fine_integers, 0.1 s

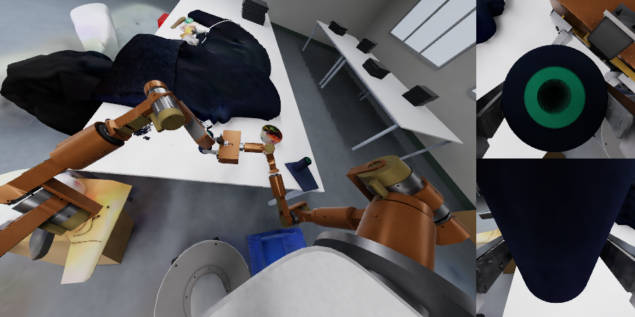R 654 -167 182, 47 83 -29, 87 -50 0, 60. L 657 -160 238, 12 -48 -87, -97 -25 0, 57. Base. Head -29 64. Camera 331 -22 703, 35 -42 -84, -40 -88 27
65351,-16718,18176,-18470,-10732,-13666,5956,65725,-16033,23771,21854,-16893,5795,5726,0,0,0,-5046,11162

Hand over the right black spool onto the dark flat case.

65351,-16718,18176,-18470,-10732,-13666,4864,65733,-16013,23763,21854,-16899,5791,4654,-2,0,0,-5032,11152
